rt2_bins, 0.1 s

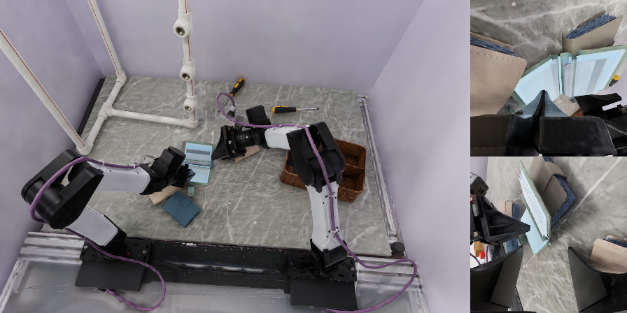R 345 32 48, 1 87 -49, 49 -44 -76, 65. L 281 125 21, 60 -11 -79, 78 -16 61, 0. Camera -180 -46 910, 52 2 -85, 7 -100 2

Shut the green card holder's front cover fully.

0 128 128 128 129 141 122 23 128 128 128 128 128 127 255
